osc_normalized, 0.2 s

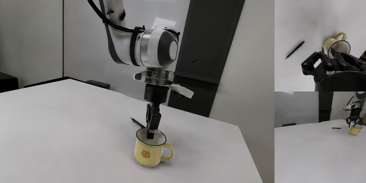R 580 -205 69, -15 -6 -99, -91 -38 16, 36. Camera 116 -293 360, 90 30 -30, 35 -92 14

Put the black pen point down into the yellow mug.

[0.034, 0.015, 0.128, 0.001, -0.005, -0.013, 0.08]
